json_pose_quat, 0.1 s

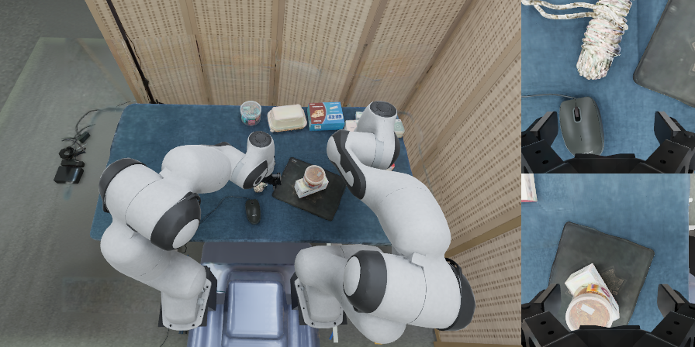R 349 -350 260, 0 0 -100, -99 15 0, 85. L 349 -39 121, -1 -3 -100, -6 -100 3, 85. Camera -167 -13 1210, 47 -2 -88, -2 -100 1
{"right": {"position": [0.349, -0.350, 0.260], "rotation": [0.003, 0.652, -0.758, -0.001], "gripper": 0.085}, "left": {"position": [0.349, -0.039, 0.121], "rotation": [0.016, 0.999, -0.030, -0.005], "gripper": 0.085}}

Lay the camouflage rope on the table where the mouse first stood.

{"right": {"position": [0.349, -0.350, 0.261], "rotation": [0.003, 0.653, -0.758, 0.000]}, "left": {"position": [0.407, -0.058, 0.119], "rotation": [0.019, 0.992, -0.121, -0.009]}}
